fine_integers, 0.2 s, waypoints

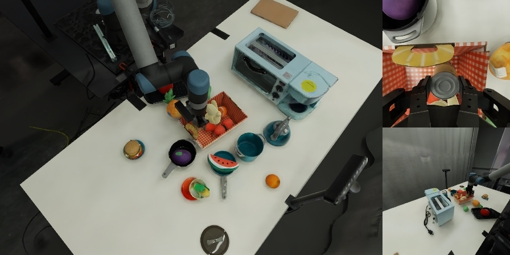R 640 -115 117, 0 0 -100, -98 22 0, 39. Camera 963 -518 1066, -30 34 -89, 75 67 0
63955,-11533,11682,19663,-24470,-34,3894

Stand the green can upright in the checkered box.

63971,-11665,8100,19691,-24510,-97,3
